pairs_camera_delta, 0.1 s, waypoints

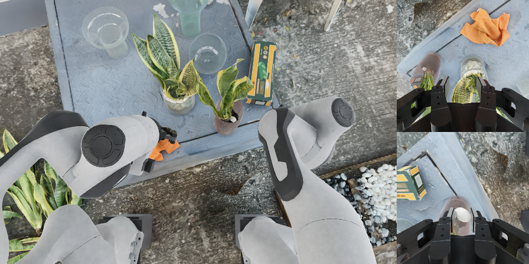R 238 -15 916, -26 9 96, -25 96 -16, 24. L -109 -10 754, 13 -10 99, -94 -31 10, 42. Camera 1406, -2 -26 -96

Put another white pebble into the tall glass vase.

R: position x=-31 y=-30 z=-6 rotation rx=+0.9 ry=-0.6 rz=-0.2 grip=-24 | L: position x=+0 y=+0 z=+0 rotation rx=+0.7 ry=+0.3 rz=-0.3
